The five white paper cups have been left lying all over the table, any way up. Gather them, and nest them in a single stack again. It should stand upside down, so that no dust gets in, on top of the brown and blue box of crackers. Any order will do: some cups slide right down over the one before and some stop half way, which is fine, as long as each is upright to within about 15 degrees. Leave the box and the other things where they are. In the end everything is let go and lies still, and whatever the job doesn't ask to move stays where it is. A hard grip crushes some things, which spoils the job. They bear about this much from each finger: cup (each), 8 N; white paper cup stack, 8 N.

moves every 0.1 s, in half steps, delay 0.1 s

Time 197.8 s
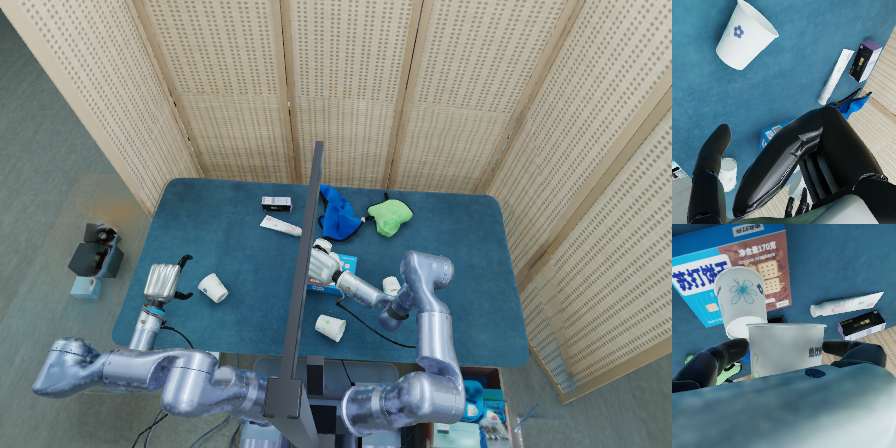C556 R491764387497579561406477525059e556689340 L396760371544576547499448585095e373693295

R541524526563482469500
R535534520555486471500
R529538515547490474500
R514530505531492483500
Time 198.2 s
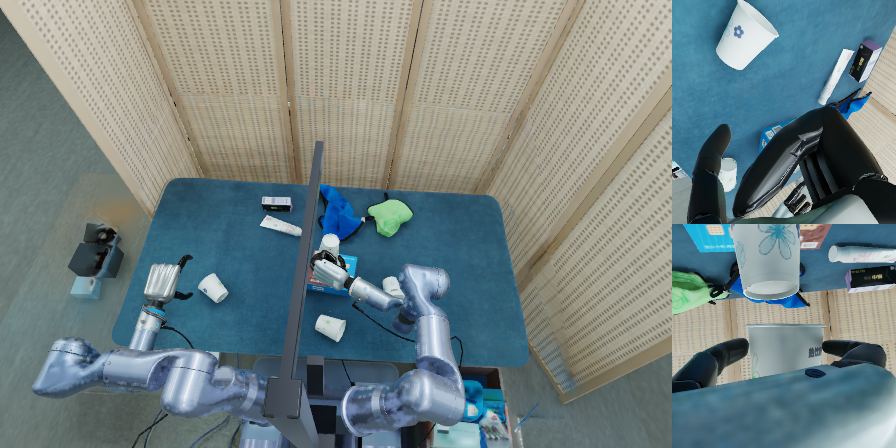C556 R500769394503546589401493507059e557702340 L396760371544576547499448585095e373693295

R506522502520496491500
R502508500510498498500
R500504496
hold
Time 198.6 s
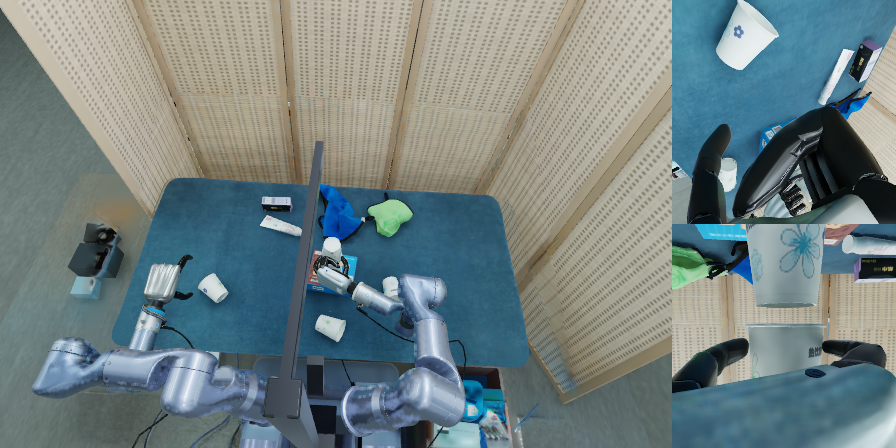C556 R502773394503535594400499504059e558709338 L396760371544576547499448585095e373693295

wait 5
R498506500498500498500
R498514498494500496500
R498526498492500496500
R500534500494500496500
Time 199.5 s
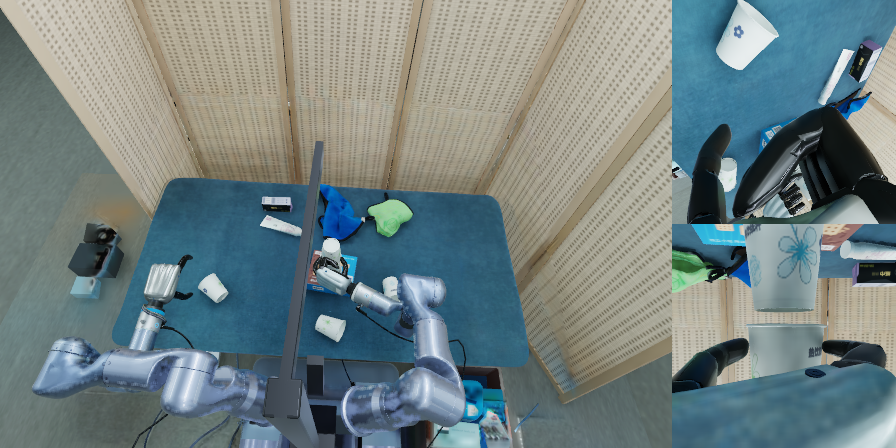C556 R501774394503537593400499504059e557710338 L396760371544576547499448585095e373693295

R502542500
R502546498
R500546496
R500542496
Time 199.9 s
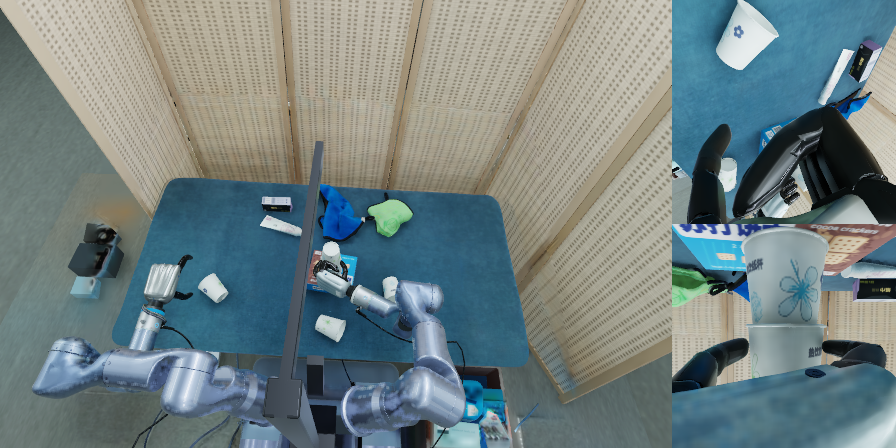C556 R501782394504538592400501504059e557715336 L396760371544576547499448585095e373693295

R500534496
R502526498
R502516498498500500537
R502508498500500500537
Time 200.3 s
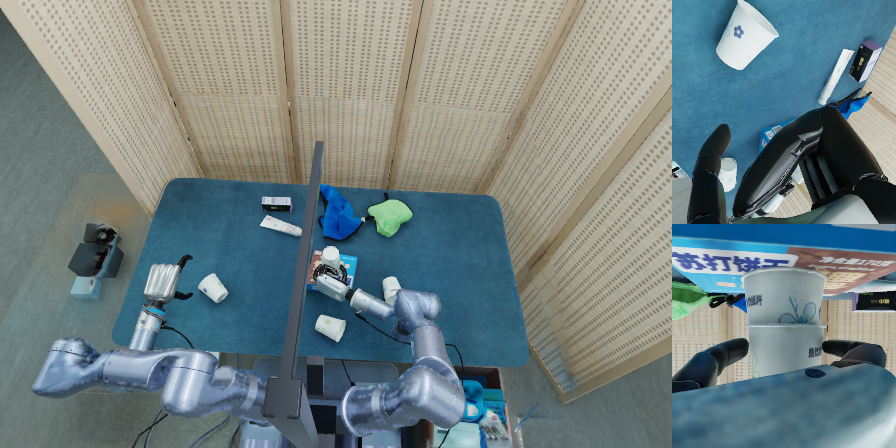C556 R501787394504538592400501504065e557721333 L396760371544576547499448585095e373693295

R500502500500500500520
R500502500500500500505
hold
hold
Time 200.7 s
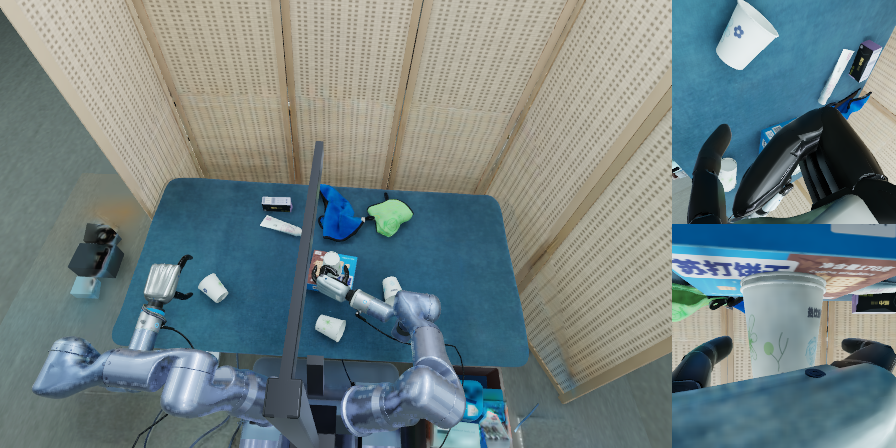C556 R501788394503538592400500504087e557722333 L396760371544576547499448585095e373693295

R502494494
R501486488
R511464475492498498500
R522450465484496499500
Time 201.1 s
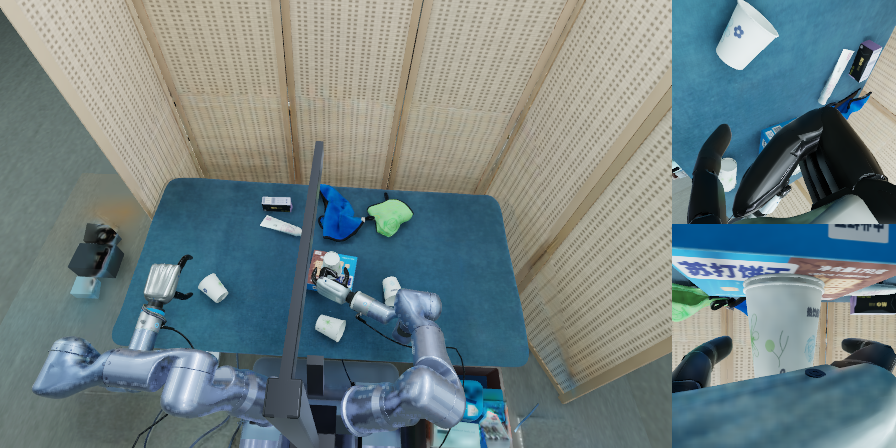C556 R501788392503539592400501503087e557721334 L396760371544576547499448585095e373693295

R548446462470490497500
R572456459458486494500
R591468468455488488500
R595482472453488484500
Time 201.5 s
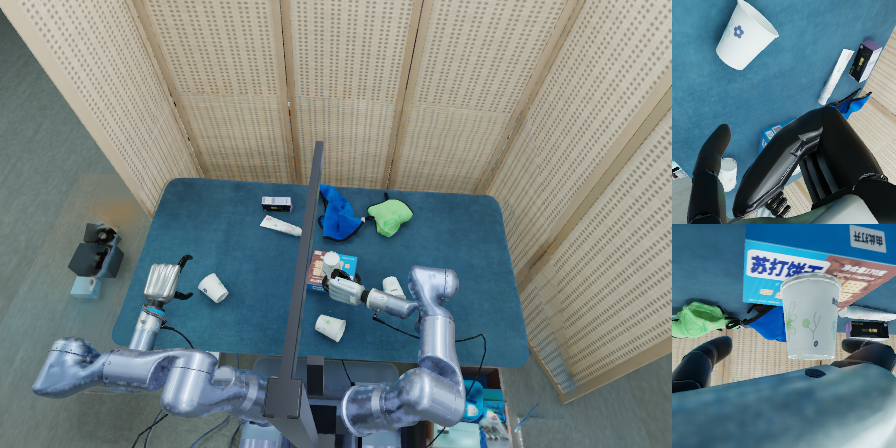C556 R512780381498564577400503495087e563698339 L396760371544576547499448585095e373693295

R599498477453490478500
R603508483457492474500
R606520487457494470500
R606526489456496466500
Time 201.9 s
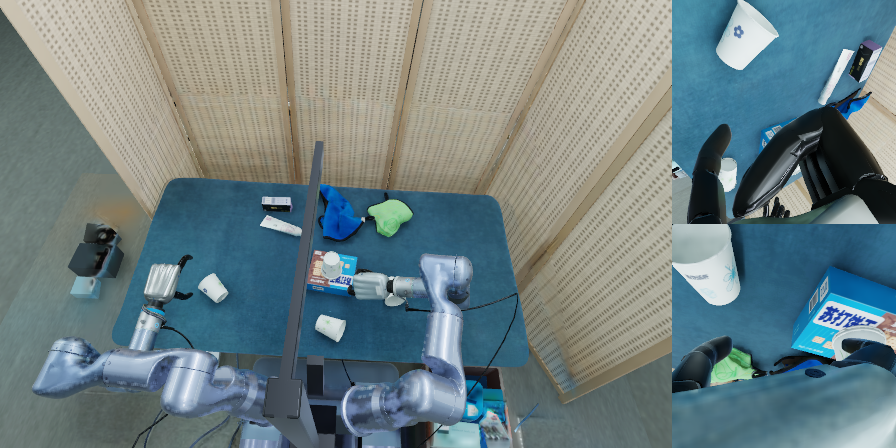C556 R532781375506587548402513487087e565684339 L396760371544576547499448585095e373693295

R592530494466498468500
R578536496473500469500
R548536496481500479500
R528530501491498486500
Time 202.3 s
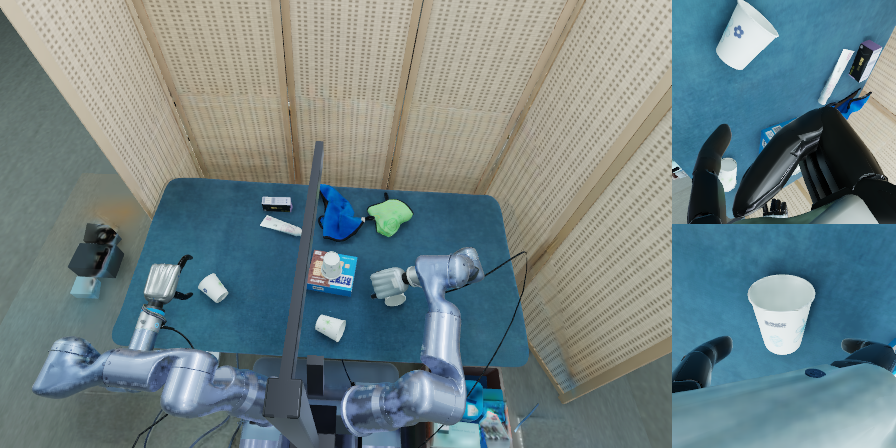C556 R550787374525593526406530483087e563685339 L396760371544576547499448585095e373693295

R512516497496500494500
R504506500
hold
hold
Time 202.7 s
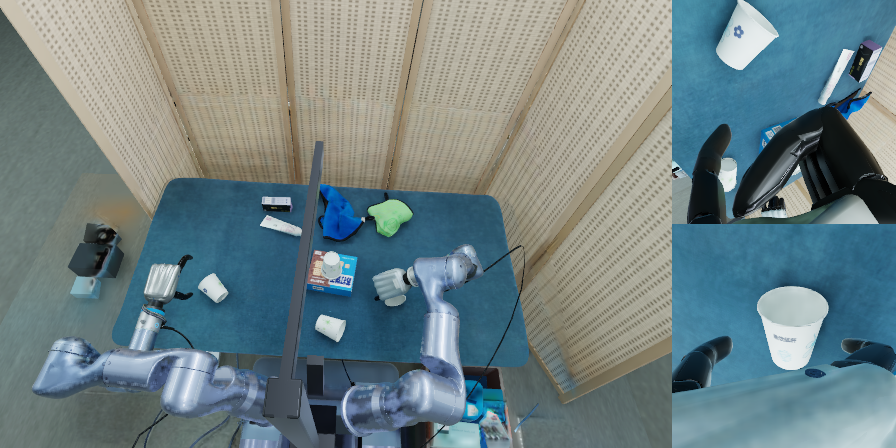C556 R552790374529593523408534481087e563687339 L396760371544576547499448585095e373693295

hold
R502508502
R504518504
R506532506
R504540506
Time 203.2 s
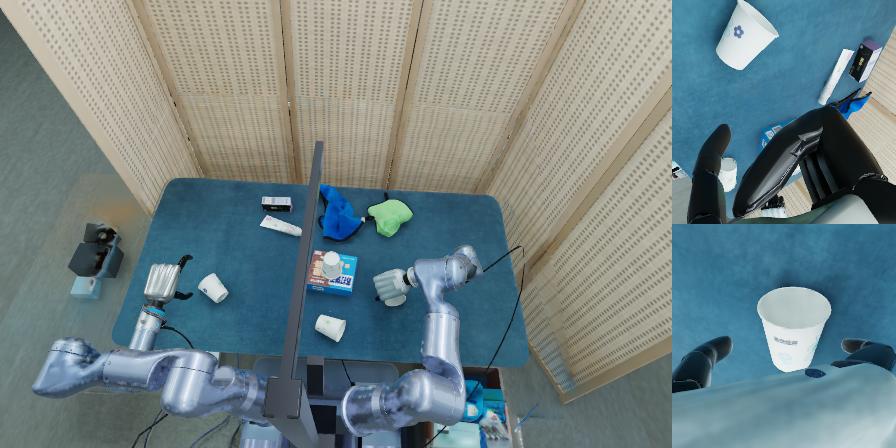C556 R553792374530593523408534481087e563688339 L396760371544576547499448585095e373693295

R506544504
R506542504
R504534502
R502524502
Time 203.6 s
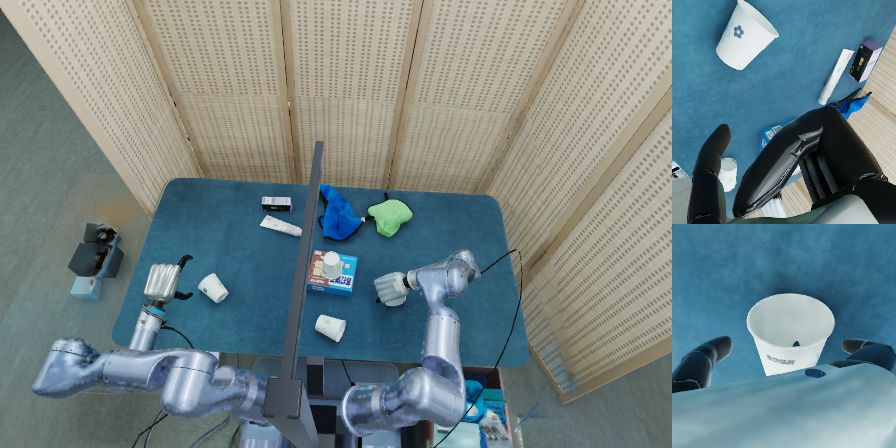C556 R554800376530593523408534481087e566698338 L396760371544576547499448585095e373693295

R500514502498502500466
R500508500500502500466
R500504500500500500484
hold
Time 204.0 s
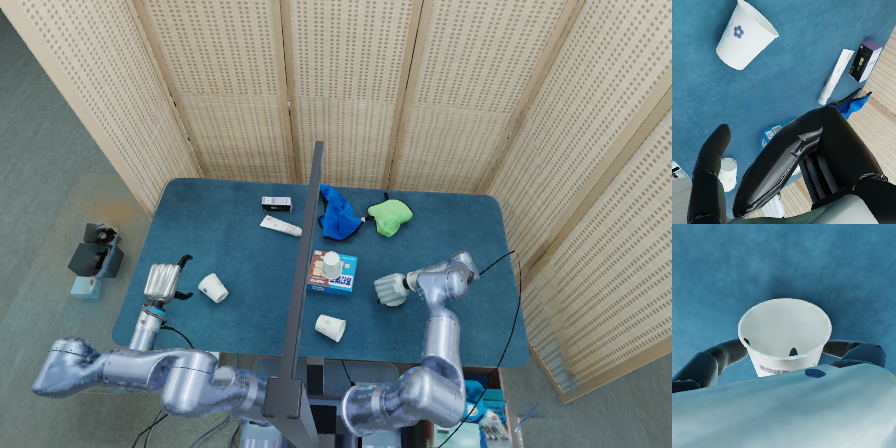C556 R554803376530593523408534482057e567701338 L396760371544576547499448585095e373693295

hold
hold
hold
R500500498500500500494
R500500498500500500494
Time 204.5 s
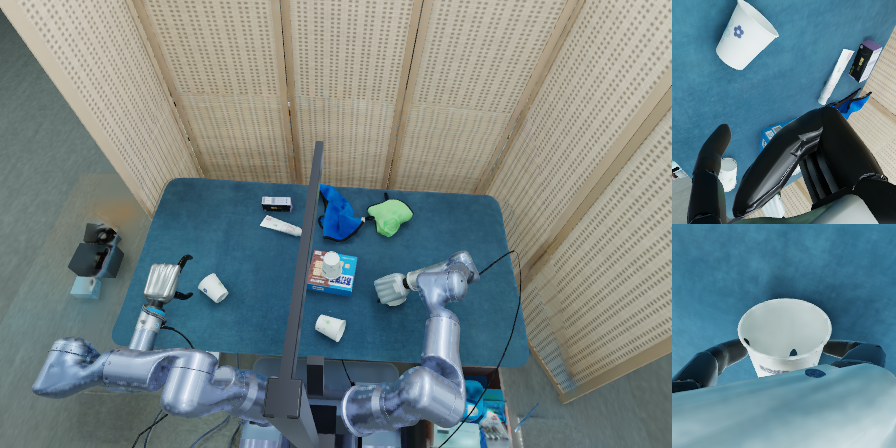C556 R554803376530593523408534482057e567701338 L396760371544576547499448585095e373693295

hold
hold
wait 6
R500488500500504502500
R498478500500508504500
